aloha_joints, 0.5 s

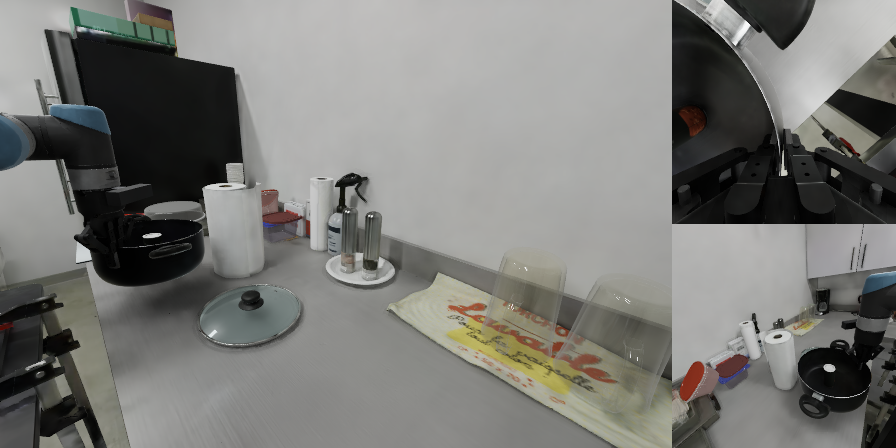R joints -183 -94 146 -142 -90 42, 321 117 171, 0 0 -100, -71 -70 0, 4. Camera 281 -599 438, 67 68 -31, 72 -70 3
[-3.194, -1.637, 2.541, -2.476, -1.570, 0.741, 0.05]

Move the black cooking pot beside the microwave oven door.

[-2.810, -1.342, 2.304, -2.532, -1.570, 1.124, 0.00]
